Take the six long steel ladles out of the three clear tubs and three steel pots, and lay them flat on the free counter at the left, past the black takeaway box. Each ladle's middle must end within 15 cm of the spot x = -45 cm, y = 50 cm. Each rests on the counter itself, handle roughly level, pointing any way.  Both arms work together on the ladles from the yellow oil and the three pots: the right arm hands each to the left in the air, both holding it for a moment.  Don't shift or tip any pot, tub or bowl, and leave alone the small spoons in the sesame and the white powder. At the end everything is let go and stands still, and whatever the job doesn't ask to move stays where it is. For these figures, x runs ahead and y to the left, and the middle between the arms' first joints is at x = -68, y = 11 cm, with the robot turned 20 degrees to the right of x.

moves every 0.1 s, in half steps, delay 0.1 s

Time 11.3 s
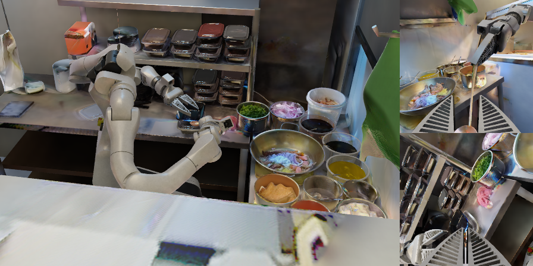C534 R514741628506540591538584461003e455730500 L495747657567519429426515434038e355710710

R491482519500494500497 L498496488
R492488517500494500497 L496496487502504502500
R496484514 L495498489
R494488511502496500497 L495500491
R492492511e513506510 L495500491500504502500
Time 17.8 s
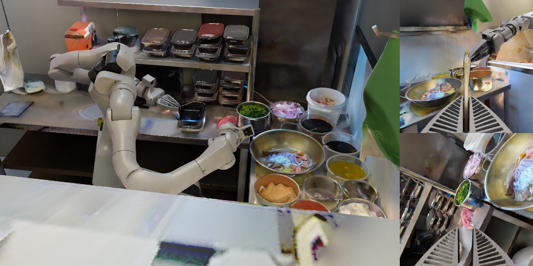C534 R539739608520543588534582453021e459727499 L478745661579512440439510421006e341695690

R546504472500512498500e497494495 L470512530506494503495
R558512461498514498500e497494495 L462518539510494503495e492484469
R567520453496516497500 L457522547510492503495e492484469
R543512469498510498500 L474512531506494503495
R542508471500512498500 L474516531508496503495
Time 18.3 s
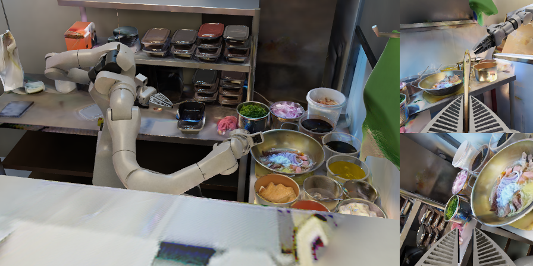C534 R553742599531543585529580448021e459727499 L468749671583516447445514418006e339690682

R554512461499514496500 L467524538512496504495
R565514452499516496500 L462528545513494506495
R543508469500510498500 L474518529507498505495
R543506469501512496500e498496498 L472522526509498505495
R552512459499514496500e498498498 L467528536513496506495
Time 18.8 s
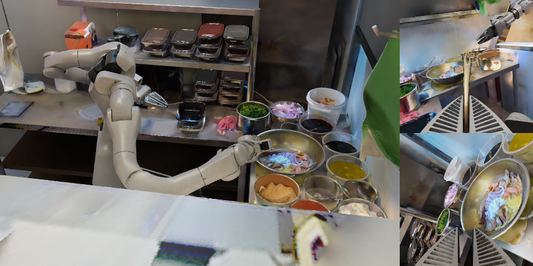C534 R564744591540543581526580445021e459728500 L462753680584523451447519417006e338687680

R560520448496516497500 L460534543515496508495
R541510465498510498500 L472524528509498505495
R541508467501510496500 L472524526509498507495
R550512456499514496500 L465530536513498508495
R557514449499516496500 L460534541515496510495
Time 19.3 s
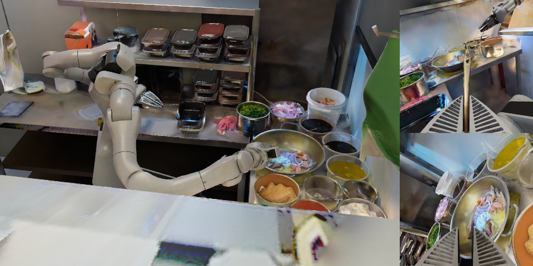C534 R575747581549542576522579442021e459729500 L454759689585531457449524418006e338686679

R541506465501512496500 L474524527511498508495
R539508465501510496500 L474524527509498507495e500488502
R549514454499514494500 L465530536511496508495
R556514447499516494500 L458536541515496510495
R537508465501510496500 L472524526509498507495
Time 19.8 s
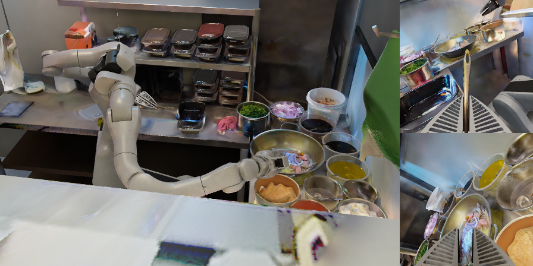C534 R586750571559541569518577439021e460731502 L447766697583540463449529419006e338684678

R537508463501510496500 L472522526509496507495
R547514454501512494500 L463528535511496510495
R554516445501516494500 L458532541513494510495
R535508464501510496500 L472522526509496507495
R533508464501510496500 L472520526507496507495
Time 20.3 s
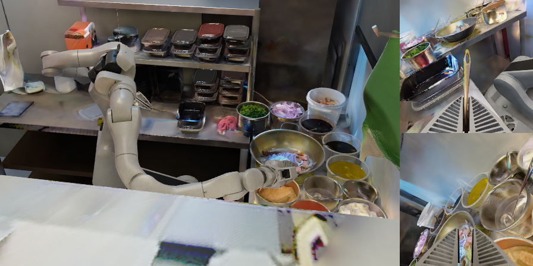C534 R596753561567538564515577438021e461733504 L439772705582548469450533420006e337683676

R545514452499512494500 L463528533509494509495
R552518445499514492500 L456532538511492512495
R535508462501510494500 L470520526507496507495
R533508462501510494500 L470520526507496507495
R543514451501512492500 L461526533509494509495
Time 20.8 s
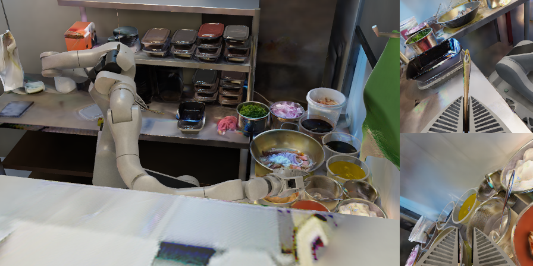C534 R606756550575534557513577437021e462735506 L431777713580556477452535420006e337683674

R550516442501514492500 L454530538511492512495
R533508462501510494500 L468520526507494507495
R533506464501510494500e516512518 L470516524505494507495
R536512458501510494500e519512521 L466520526505494509495
R538506459501510492500 L466520526505494509495
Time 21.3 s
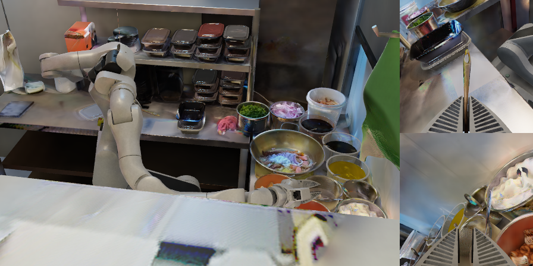C534 R614760539581530550511577437021e465737509 L423783720577562485454537419006e337684672

R531506466501508494500 L471518522505494507495
R521506479501506496500 L479514517503496505495
R519504482 L482510514503498505495
R516504484500504498500 L484510512503498505495
R515502482501504496500 L486508510
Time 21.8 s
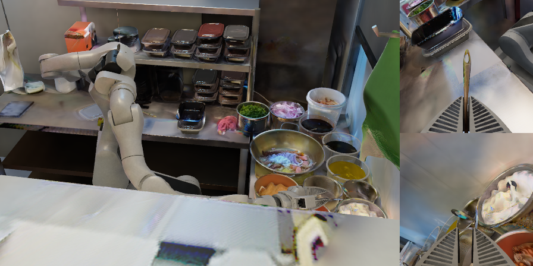C534 R620762533585526546510577437021e468738511 L418786724575566489455537419006e337684671

R512504486 L487508508501498504495
R512506489498502498500 L489506507
R512502489 L489506507501498504495
R509502491500504498500 L489506507
R509502491 L487508506
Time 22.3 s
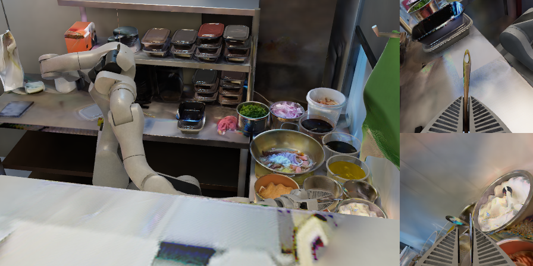C534 R623762530586524544510577437021e469738513 L416787726574567491456538418006e337684670

R507504491 L489506507502498502495
R505502493 L493504505
L496502501
hold
hold
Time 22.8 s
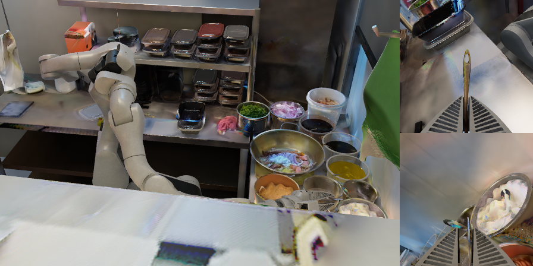C534 R624762528587524543510577438021e470738513 L415788726573568492457538418006e337685670

hold
hold
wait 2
R517506510 L500514500
R534512519498500498500 L500528500502500502495
R547508523 L500536500
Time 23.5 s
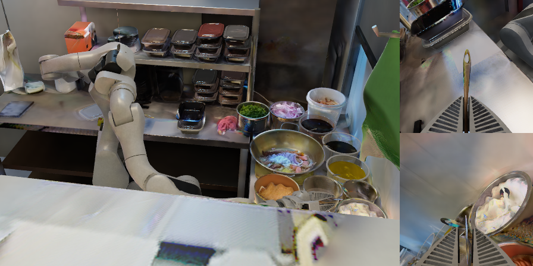C534 R626765530587525543510577437021e472738515 L414789727573568493456538419006e337686670

R553504523 L500540500
R542498518 L500532500
R531490512 L502520500
R516492504 L502510500
R506494501 L502504498e501496508
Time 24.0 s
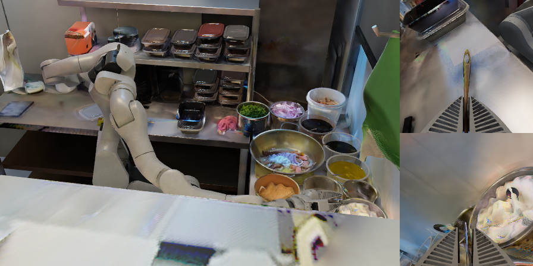C534 R634767534587524543510577437021e481736521 L414796727572569493456538419006e337691670

R502498498500502500479 L500502498500500500517e499494508
R500500498500502500479 L496502497500502502517
L496502497498502502514
L498502498
L498502498
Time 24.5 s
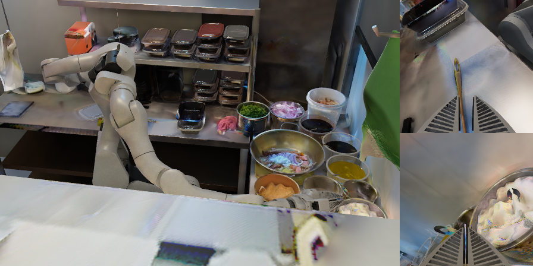C534 R635767534587524542510576436003e481736521 L414797727572569493455538419020e337690672

hold
hold
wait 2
R499474492504500501498 L498486502
R496450483510500501498 L496474501
R495436477512498504498 L494468497
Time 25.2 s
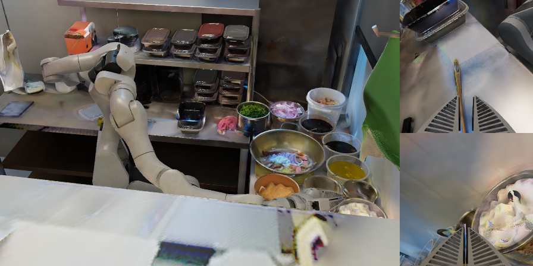C534 R635763533588523542510578438003e482736521 L414795727572569492456537419020e337689672

R495432475512498504498 L497468495
R496424471512500502498 L497468495
R496456481506500501498 L496480497
R496458483506500501498 L501482490498500498500
R496440481512498504498 L508476483497502495500
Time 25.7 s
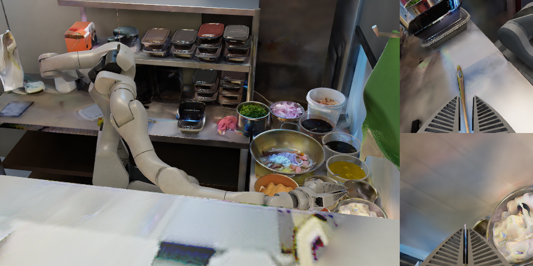C534 R634750528587520545508583446003e483731517 L413789726572569492455537419020e337683670

R496426473514500502498e525466495 L511474477495504495500
R499446480508500501498 L508482483
R493456491508498501498 L516486474497504495519e499498490
R489446488510496503498 L528484459493504493519e499498490
R490432483512498502498 L530484460493504493511
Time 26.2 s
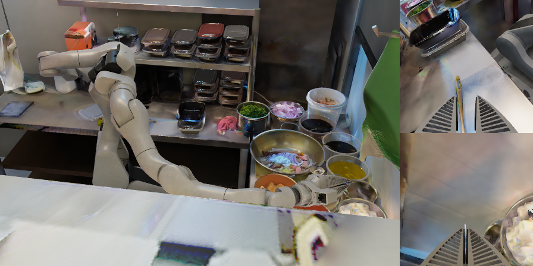C534 R632736524586517548507589455003e487726516 L416784720575565488455535418033e337681670

R477442503510494499498 L533482454491506493500
R460456527508490497498 L540482445487506490500
R466480526504492499498 L530488460491504493500
R463506535500490500498 L525488467493504495500
R453510550500488498498 L529486464491504495500
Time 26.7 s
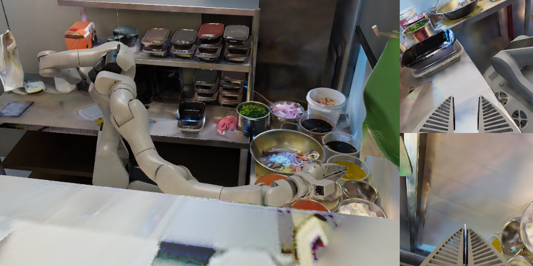C534 R626724527584512553511592462003e485724513 L424780709578559479455532417039e337680669

R446512557500486498498 L534486460489506492500
R464520540500490500498 L522490475495504495500
R464518540500492500498 L524490475494504497500
R455510550500490498498 L531486468491504495500
R449520560498488498498 L535484462489506492500
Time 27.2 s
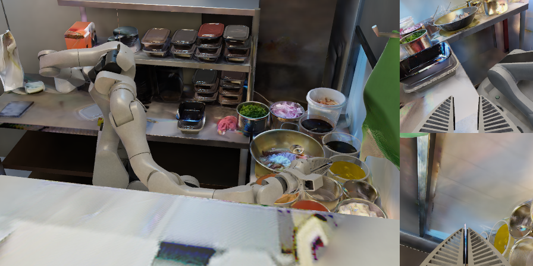C534 R616724538579509560517592464003e478731512 L431777701580553473453527416039e337680670

R466518540498492500498 L524490475495506495500
R465514538500492498498e467514489 L527488477494504497500
R457512547498490498498e459518488 L534484470491506495500
R448522555496490497498 L539480465489506494500
R465516536498494498498 L526488475492504497500
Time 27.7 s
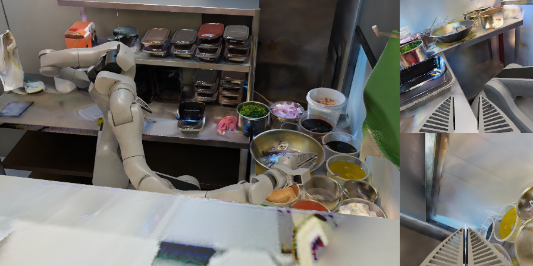C534 R605726550574508567522591465003e469736511 L438774694581547465451523416039e337681673

R467520536498492500498 L527486477494504497500
R457516547498490498498 L536482475493506495500
R448518555496490497498 L541480469491508495500
R465520538496494499498 L529488480492506497500
R467522534496496499498 L529486480494504497500
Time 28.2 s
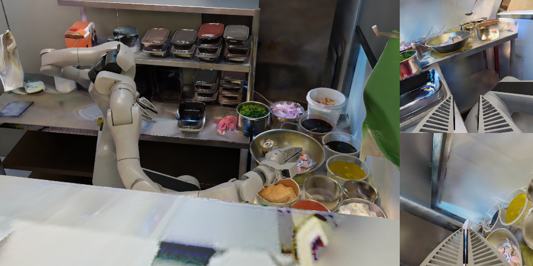C534 R595729561569507572527590465003e462741511 L445770688581542458447518417039e337682676

R460522543496494499498 L538482473493506495500
R451528552494492499498 L545478470491506495500
R467522534496494499498 L531486482494504497500
R467522534496496499498 L531486482494506497500
R458522545494494499498 L539480477493506495500
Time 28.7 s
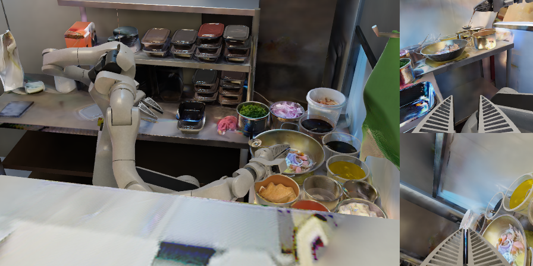C534 R586732570566508575530589464003e455744512 L453767682580538453444515418039e338684680

R451528552492494499498 L546478472493506495500
R467522532494496499498 L531484482494504497500
R467522532496496499498 L531484482496506497500
R460524541494496499498 L539482477494506497500
R451526550492494499498 L546478474495506495500e507526519
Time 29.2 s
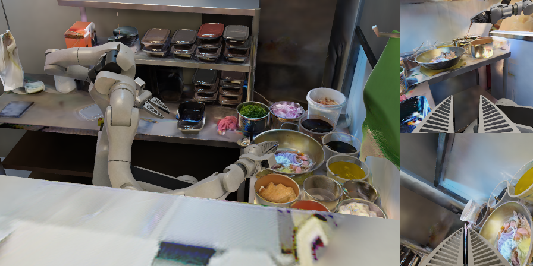C534 R576736581562510578533587462003e448748514 L461763677578533447441511420039e339686685

R467520532494496499498 L533486482496504497500e505522511
R467518532496496499498 L533484482496504497500
R458520541494496499498 L539482477496506497500
R449524550494496499498 L546480474496508497500
R467518532 L533486482496504497500
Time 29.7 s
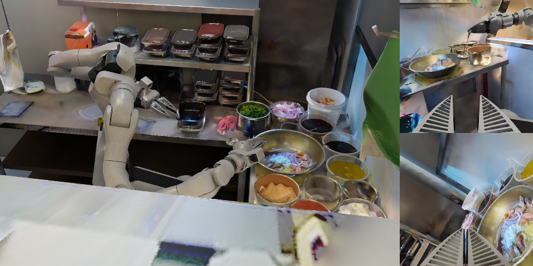C534 R565740592559513580535585460003e440750516 L470759672576530442438509422039e341691690

R467516534496498499498 L533486482498504498500
R458518545496496499498 L539484477498506498500
R446518555496494499498 L546480472497506495500
R465516536 L533484482
R465512536 L533486482500504498500
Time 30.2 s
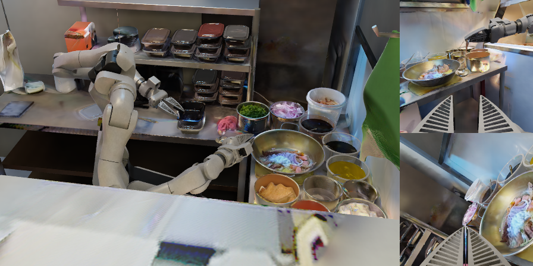C534 R555742602556514581537583459003e432753519 L479756667574527439435508424039e344696697

R455512546498496500498 L539484477500506498500
R444510557 L546482472498506498500
R465508534 L531486480
R463504535500496500498 L531486478500504498500
R456502544 L540486475
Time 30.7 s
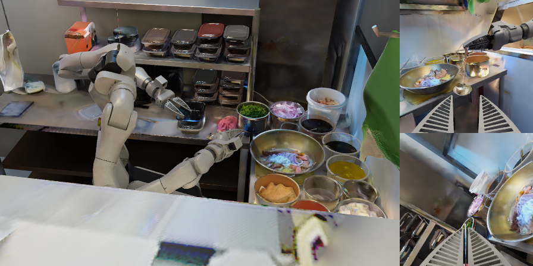C534 R546743612555514583539583460003e425754522 L487753662573526436433508426039e348700703

R448498555502496498498 L545484470500504498500
R465500536 L529488478
R465494534502496500498 L527488481503504496500
R462490539502494500498 L529488480
R462490539504496499498 L529488480500504498500
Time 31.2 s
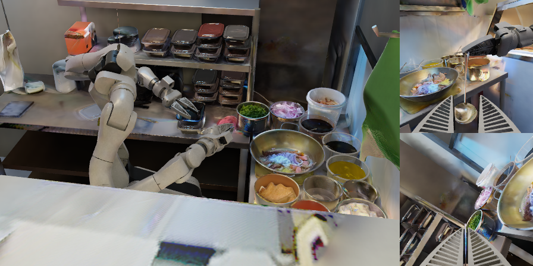C534 R536742622552513584541583462003e419755525 L496751656571525435431508428039e353705709

R469492532504498499498 L525492483
R479496521 L518494488
R481496518502498500498 L514494490
R484498516 L513492492502502498500
R486500516500498500498 L513492492
